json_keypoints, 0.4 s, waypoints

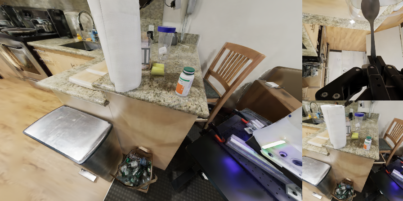R 659 357 254, 44 68 -59, -84 55 0, 10. Camera 99 574 239, 64 -38 -67, -47 -88 6
{"arm": {"points": [605.9, 275.7, 325.0, 671.2, 348.5, 253.9, 646.1, 364.9, 253.9]}}

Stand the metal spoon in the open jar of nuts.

{"arm": {"points": [600.6, 283.0, 251.8, 661.9, 360.5, 183.0, 645.0, 371.2, 182.9]}}
